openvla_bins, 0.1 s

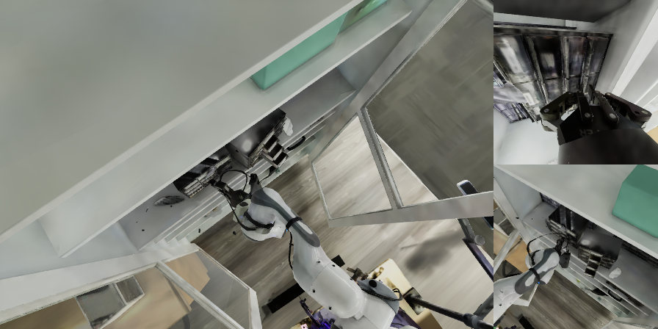R -133 77 1090, -79 -44 44, 21 48 85, 19. Camera 1124, 0 -24 -97

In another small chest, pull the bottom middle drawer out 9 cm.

128 128 128 128 128 128 53
